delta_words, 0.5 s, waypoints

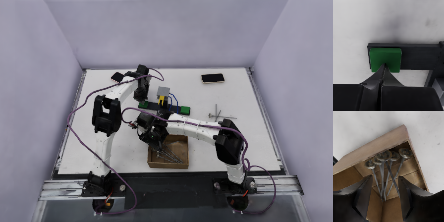R -44 834 341, -22 97 13, 49 0 87, 45. L -142 884 622, 5 95 30, 99 0 -17, 0. Camera 926, 0 85 53, 100 0 0

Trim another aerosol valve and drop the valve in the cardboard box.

R right 65 up 46 away 40 tipnear 3 cw 15 tipright 2 open 1 L right 1 down 30 away 4 tipnear 1
